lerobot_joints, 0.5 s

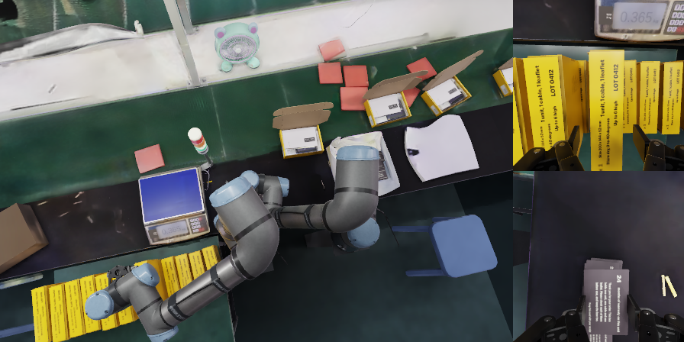R joints -19 -111 -126 -32 92 -26, 271 184 69, -3 3 -100, 99 12 -2, 51. L joints 22 -83 -117 -70 90 109, -29 657 282, 0 0 -100, 4 -100 0, 67. Camera 30 210 1485, 24 -6 -97, -21 -98 1
{"right_j1.pos": -18.8, "right_j2.pos": -110.8, "right_j3.pos": -126.0, "right_j4.pos": -32.1, "right_j5.pos": 91.9, "right_j6.pos": -26.2, "right_grip.pos": 59, "left_j1.pos": 21.8, "left_j2.pos": -83.3, "left_j3.pos": -117.3, "left_j4.pos": -69.6, "left_j5.pos": 90.0, "left_j6.pos": 109.3, "left_grip.pos": 77}

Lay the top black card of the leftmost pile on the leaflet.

{"right_j1.pos": -19.4, "right_j2.pos": -108.8, "right_j3.pos": -125.7, "right_j4.pos": -34.3, "right_j5.pos": 91.9, "right_j6.pos": -26.6, "right_grip.pos": 13, "left_j1.pos": 21.8, "left_j2.pos": -83.3, "left_j3.pos": -117.3, "left_j4.pos": -69.6, "left_j5.pos": 90.0, "left_j6.pos": 109.3, "left_grip.pos": 77}
